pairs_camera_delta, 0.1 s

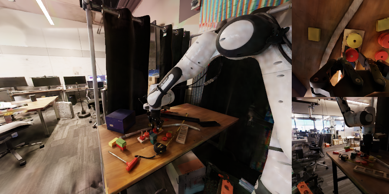R 71 243 745, 3 97 24, 68 16 -72, 36. Camera 457, -3 -97 -24

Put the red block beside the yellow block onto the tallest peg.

position x=+2 y=-3 z=-3 grip=-36
